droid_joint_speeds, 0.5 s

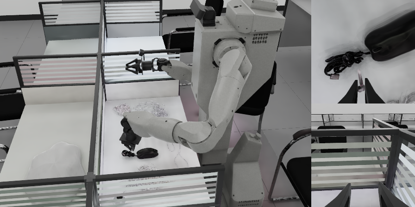R joints 20 -8 -1 136 -9 -27 -9, 497 -247 306, 100 -4 -3, -4 -100 -1, 36. L joints 58 58 -84 -103 -8 19 69, 495 226 73, -5 -13 -99, -91 41 -1, 9. Camera 499 1588 1290, -8 -82 -56, -100 9 0

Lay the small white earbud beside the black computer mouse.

[0.00, 0.00, 0.00, 0.00, 0.00, 0.00, 0.00, 0.61, -0.12, 0.30, 0.01, -0.23, -0.01, -0.06, -0.09, 0.96]
